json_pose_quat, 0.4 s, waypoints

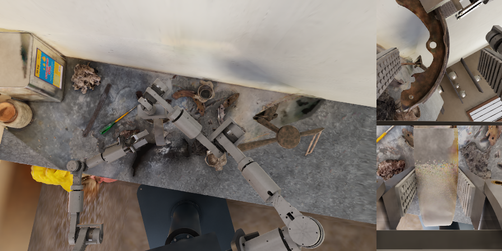R 504 -32 319, 0 -1 -100, -21 -98 1, 39. L 442 38 291, 17 -97 17, -49 6 87, 78. Camera 318 -123 1488, 10 -2 -99, -26 -97 -1
{"right": {"position": [0.504, -0.032, 0.319], "rotation": [0.003, 0.994, -0.105, 0.003], "gripper": 0.039}, "left": {"position": [0.442, 0.038, 0.291], "rotation": [0.722, 0.637, -0.104, 0.250], "gripper": 0.078}}

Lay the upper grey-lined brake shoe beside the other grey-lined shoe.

{"right": {"position": [0.504, -0.031, 0.320], "rotation": [0.002, 0.995, -0.104, 0.002], "gripper": 0.000}, "left": {"position": [0.445, 0.030, 0.292], "rotation": [0.722, 0.637, -0.103, 0.249], "gripper": 0.069}}
